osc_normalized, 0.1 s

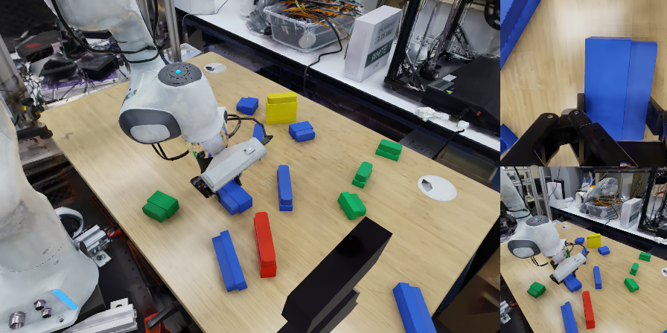R 394 16 33, 23 1 -97, -97 -9 -23, 57. Camera 138 -487 624, 40 62 -68, 84 -54 0

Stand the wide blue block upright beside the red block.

[0.011, -0.017, 0.062, 0.020, 0.045, -0.016, 0.60]
